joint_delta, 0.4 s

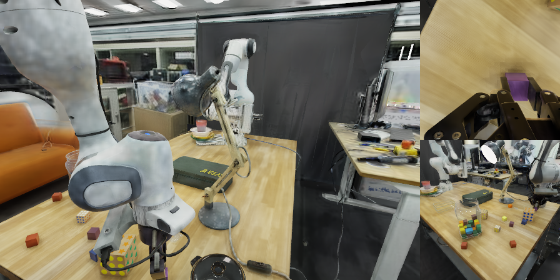R joints -19 34 -4 -137 15 172 11, 431 -207 35, 1 -1 -100, 76 65 0, 25. Camera 155 -488 490, 83 46 -30, 49 -87 2

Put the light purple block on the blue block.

R661329397404480409698475
